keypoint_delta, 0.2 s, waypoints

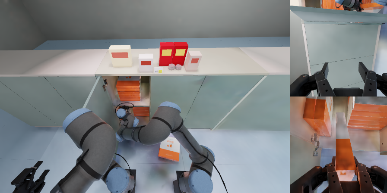R -217 1019 604, -2 92 39, 100 0 4, 37. L -505 605 97, -3 34 94, 1 94 -34, 65. Camera 876, -2 75 67, 100 3 0

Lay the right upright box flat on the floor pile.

R510455466578514460504509450 L500500500500501500500501500
